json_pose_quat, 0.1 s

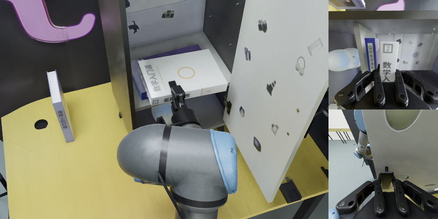R 268 -223 557, -2 82 -57, 100 3 0, 33. L 577 36 410, 100 -7 -1, 1 0 100, 37. Camera -190 322 1307, 60 -20 -77, -32 -95 0
{"right": {"position": [0.268, -0.223, 0.557], "rotation": [0.331, -0.618, -0.636, -0.324], "gripper": 0.033}, "left": {"position": [0.577, 0.036, 0.410], "rotation": [0.514, 0.518, 0.485, 0.482], "gripper": 0.037}}

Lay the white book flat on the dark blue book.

{"right": {"gripper": 0.000}, "left": {"position": [0.591, 0.034, 0.404], "rotation": [0.512, 0.516, 0.487, 0.483], "gripper": 0.000}}
